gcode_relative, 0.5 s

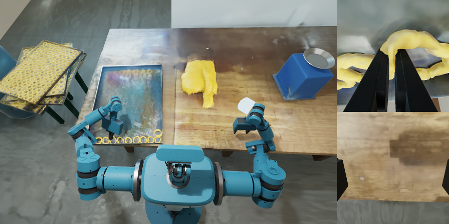R 378 -422 86, 0 -1 -100, 3 -100 1, 72. L 326 457 22, -51 23 -83, -40 -92 -1, 4. Camera -148 23 1215, 50 3 -86, 4 -100 -1

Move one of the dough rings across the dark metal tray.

T2 G91 G1 X16.6 Y-2.2 Z21.4 A0.0 B0.2 C3.6 S1.9
